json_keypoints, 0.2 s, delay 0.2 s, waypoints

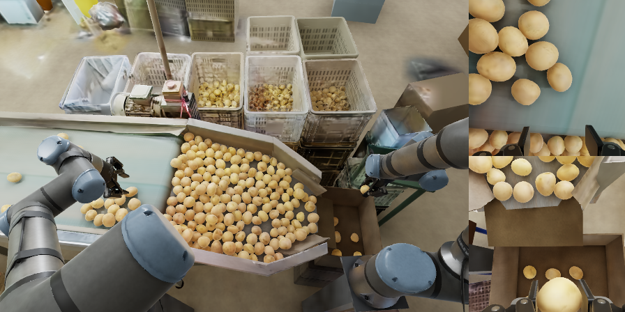R 342 -494 -50, -9 36 -93, 97 -16 -16, 42. L 350 417 120, 18 -21 -96, 98 6 17, 59. Camera -123 36 950, 56 -1 -83, -6 -100 -3
{"right": {"points": [353.2, -538.2, 60.9, 312.2, -489.4, -45.3, 372.5, -499.6, -55.2]}, "left": {"points": [328.3, 442.7, 235.4, 388.3, 419.3, 126.8, 311.0, 414.9, 113.5]}}

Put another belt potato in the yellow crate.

{"right": {"points": [356.0, -587.3, -87.5, 326.3, -561.5, -201.5, 347.6, -565.4, -205.7]}, "left": {"points": [337.5, 559.4, 223.3, 371.6, 579.8, 103.5, 305.9, 536.5, 103.2]}}
